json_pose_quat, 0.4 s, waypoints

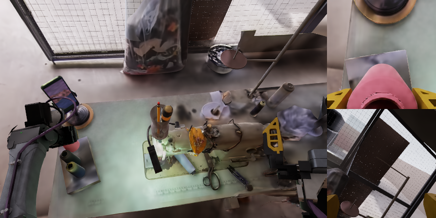R 211 -269 594, 94 -8 32, -26 -78 57, 76. L 429 296 161, 40 5 -92, 15 -99 1, 50. Camera 106 -7 852, 50 -11 -86, -13 -99 5
{"right": {"position": [0.211, -0.269, 0.594], "rotation": [0.292, 0.558, 0.162, 0.759], "gripper": 0.076}, "left": {"position": [0.429, 0.296, 0.161], "rotation": [0.012, -0.976, -0.073, -0.205], "gripper": 0.050}}

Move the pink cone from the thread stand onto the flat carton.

{"right": {"position": [0.210, -0.271, 0.595], "rotation": [0.293, 0.557, 0.160, 0.761]}, "left": {"position": [0.433, 0.301, 0.148], "rotation": [0.016, -0.973, -0.081, -0.217], "gripper": 0.036}}
